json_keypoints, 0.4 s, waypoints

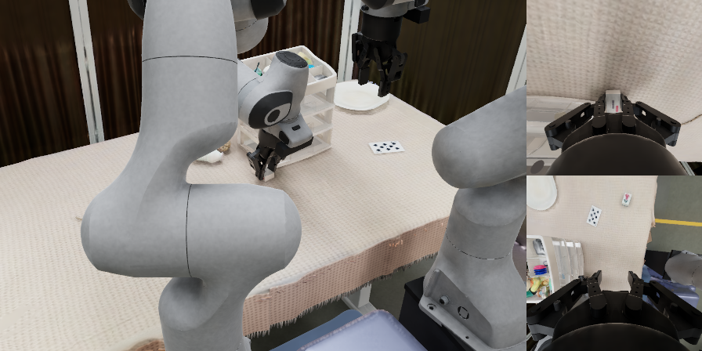R 345 -246 289, 5 -3 -100, -99 -14 -4, 53. L 503 -74 21, 24 7 -97, -26 96 0, 29. Camera -454 363 734, 75 -34 -57, -41 -91 0
{"right": {"points": [338.6, -242.3, 409.1, 380.6, -241.1, 291.0, 308.5, -251.1, 287.7]}, "left": {"points": [474.0, -81.8, 137.3, 496.3, -50.5, 21.0, 509.1, -97.4, 21.0]}}

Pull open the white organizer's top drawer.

{"right": {"points": [350.0, -229.9, 383.8, 397.5, -227.8, 268.8, 336.2, -250.6, 261.9]}, "left": {"points": [463.4, -73.2, 179.8, 485.5, -42.2, 63.5, 498.1, -88.8, 63.4]}}
